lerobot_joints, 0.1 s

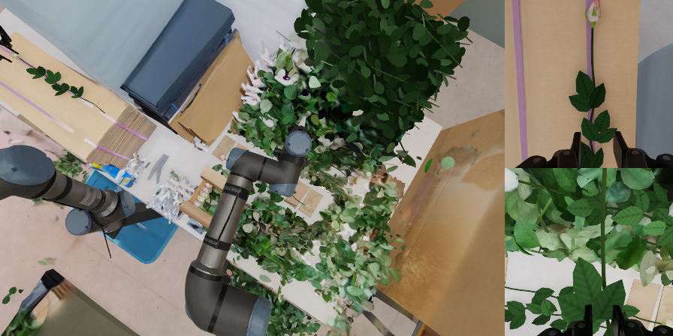R joints -77 -116 -71 -81 87 1, 696 -290 240, 4 -5 -100, 21 -98 5, 21. L joints -32 -108 -54 -107 91 -32, 435 748 433, 0 3 -100, 100 -2 0, 34. Camera 485 -245 1186, 10 6 -99, 54 -84 0
{"right_j1.pos": -76.8, "right_j2.pos": -115.7, "right_j3.pos": -71.5, "right_j4.pos": -81.4, "right_j5.pos": 87.0, "right_j6.pos": 0.6, "right_grip.pos": 24, "left_j1.pos": -32.5, "left_j2.pos": -107.6, "left_j3.pos": -54.0, "left_j4.pos": -107.0, "left_j5.pos": 90.7, "left_j6.pos": -31.9, "left_grip.pos": 39}

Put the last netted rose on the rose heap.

{"right_j1.pos": -77.0, "right_j2.pos": -119.3, "right_j3.pos": -67.0, "right_j4.pos": -80.7, "right_j5.pos": 87.8, "right_j6.pos": -29.6, "right_grip.pos": 24, "left_j1.pos": -32.5, "left_j2.pos": -107.6, "left_j3.pos": -54.0, "left_j4.pos": -107.0, "left_j5.pos": 90.7, "left_j6.pos": -31.9, "left_grip.pos": 39}
